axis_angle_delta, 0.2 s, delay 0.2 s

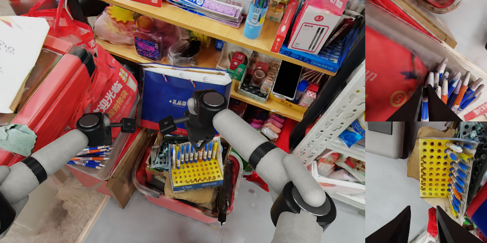R 483 -137 149, -29 1 -96, 94 20 -28, 29. L 531 161 57, 4 7 -100, -98 -19 -5, 6. Camera 101 -82 970, 49 -1 -87, 1 -100 2

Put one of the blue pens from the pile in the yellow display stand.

right position: -0.6 0.6 1.8; rotation: 0.29 0.36 -0.88 7.9; gripper: 3.0
left position: -0.6 -0.5 3.8; rotation: 0.15 -0.46 -0.88 3.9; gripper: 0.1
